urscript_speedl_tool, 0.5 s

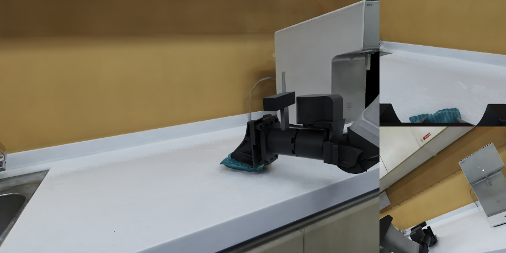R 107 181 542, -70 2 72, 72 -3 70, 41. Camera 211, -2 18 98, 99 10 0

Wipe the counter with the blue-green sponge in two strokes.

speedl(in_tool([-0.018, -0.003, -0.148, 0.00, 0.00, 0.00]), a=5)
rq_move(113)
